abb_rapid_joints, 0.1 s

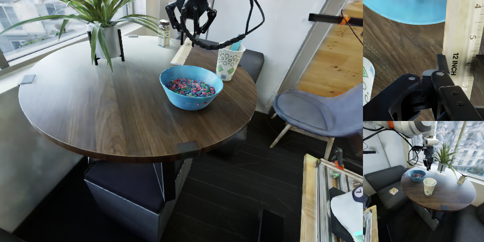R joints 4 20 1 -73 -8 95 75, 672 30 132, 3 -10 -99, 94 34 -1, 30. Camera 419 516 303, 33 -67 -67, -85 -52 10
MoveAbsJ [4.0,20.2,1.4,-72.8,-7.8,95.4,74.6], vmax, fine, tool0;
g_MoveTo 29.7;

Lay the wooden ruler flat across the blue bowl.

MoveAbsJ [6.5,12.2,2.8,-85.8,-9.5,100.9,75.9], vmax, fine, tool0;
g_MoveTo 0.0;
